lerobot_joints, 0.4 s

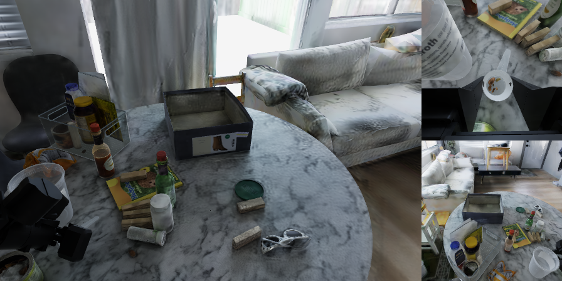R joints -17 94 40 -6 -20 -29, 351 -45 39, 56 19 -80, 31 -95 -1, 42. Camera 225 -527 568, 67 47 -57, 58 -81 1
{"j1.pos": -16.8, "j2.pos": 93.6, "j3.pos": 40.4, "j4.pos": -5.9, "j5.pos": -19.9, "j6.pos": -29.1, "grip.pos": 49}

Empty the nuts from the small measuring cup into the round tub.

{"j1.pos": -16.8, "j2.pos": 91.6, "j3.pos": 41.0, "j4.pos": -8.0, "j5.pos": -19.8, "j6.pos": -29.9, "grip.pos": 42}
